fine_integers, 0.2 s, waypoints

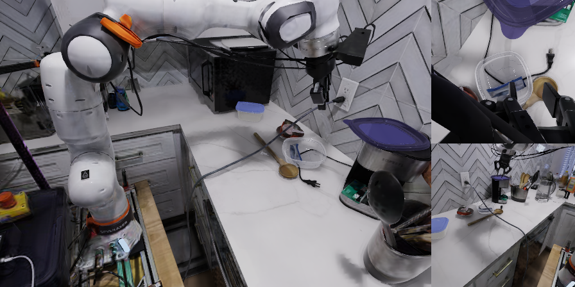R 672 -165 312, 39 -7 -92, -80 -51 -31, 36. Camera 112 -558 582, 36 74 -57, 90 -44 -1
67156,-16519,31164,-25460,14752,-5740,3584

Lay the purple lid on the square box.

66775,-19976,32769,-24362,15774,-5151,3564
